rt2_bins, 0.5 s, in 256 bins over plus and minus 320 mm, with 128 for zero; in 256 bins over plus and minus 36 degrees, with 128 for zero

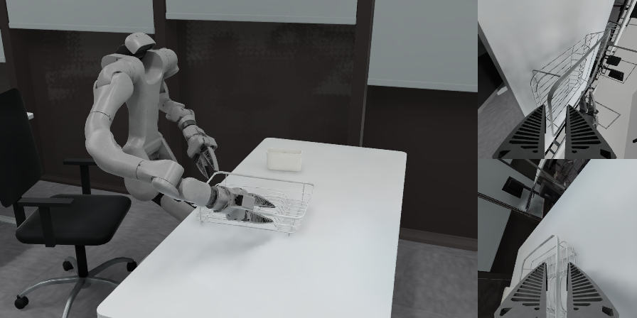R 597 -274 95, 55 70 -46, 2 -56 -83, 38. L 288 -17 103, 64 -61 -47, 59 1 80, 38. Camera 995 -1671 813, -32 88 -34, 94 34 0

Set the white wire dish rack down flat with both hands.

0 79 124 147 137 163 79 162 156 151 139 158 105 86 162
